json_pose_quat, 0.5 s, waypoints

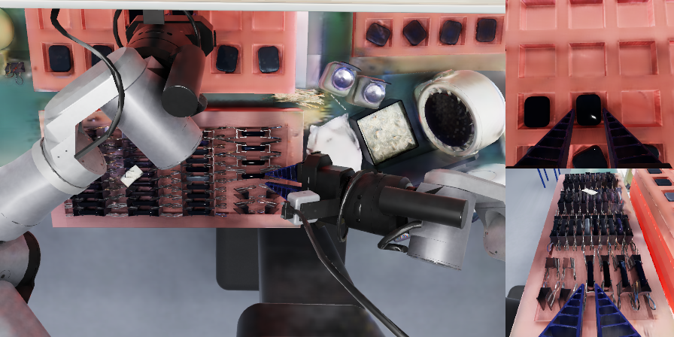R 198 60 134, -1 81 -58, 100 2 0, 16. L 466 209 135, 50 0 -87, 1 -100 0, 39. Camera 368 92 788, -22 0 -97, 1 -100 0
{"right": {"position": [0.198, 0.060, 0.134], "rotation": [0.325, -0.624, -0.635, -0.320], "gripper": 0.016}, "left": {"position": [0.466, 0.209, 0.135], "rotation": [0.001, -0.966, -0.004, -0.259], "gripper": 0.039}}

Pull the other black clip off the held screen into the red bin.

{"right": {"position": [0.199, 0.068, 0.134], "rotation": [0.325, -0.622, -0.637, -0.318], "gripper": 0.015}, "left": {"position": [0.463, 0.209, 0.142]}}
